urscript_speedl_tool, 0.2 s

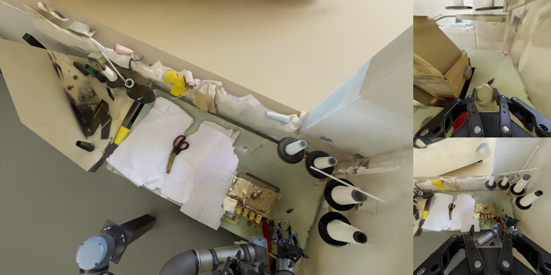R 111 612 -176, 21 89 41, 89 0 -45, 61. L 389 1146 -175, 25 58 78, 95 1 -31, 49. Camera 1215, 0 97 24, 100 0 0

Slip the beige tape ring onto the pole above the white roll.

speedl(in_tool([0.000, 0.000, 0.000, 0.00, 0.00, 0.00]), a=5) # right
rq_move(76) # right
speedl(in_tool([0.151, -0.030, -0.218, 0.07, 0.01, -0.05]), a=5) # left
rq_move(230) # left
